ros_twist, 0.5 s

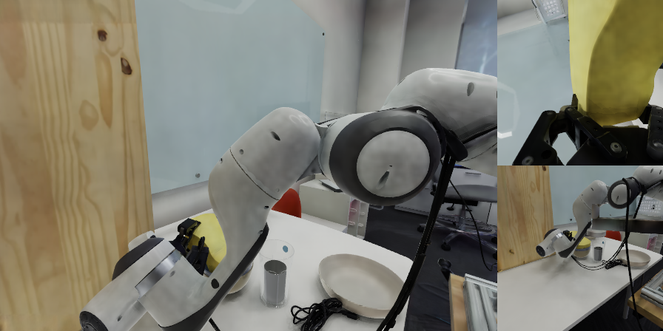R 718 159 127, 47 -88 -4, 20 15 -97, 74. Camera 185 522 463, 64 -75 -19, -76 -65 0

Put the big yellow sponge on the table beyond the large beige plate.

twist: {linear: {x: 0.000, y: 0.000, z: 0.053}, angular: {x: 0.01, y: 0.01, z: 0.00}}
gripper: {position: 0.024}
